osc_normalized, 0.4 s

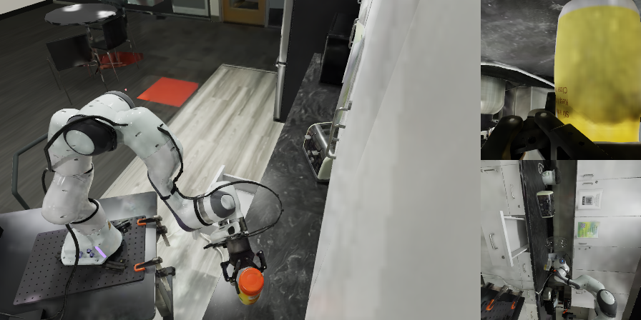R 517 -358 141, 9 -84 -53, 99 10 1, 73. Camera 401 -735 1050, 16 72 -68, 98 -22 0

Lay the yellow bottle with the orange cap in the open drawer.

[0.021, 0.176, -0.009, 0.134, 0.005, -0.015, 0.25]
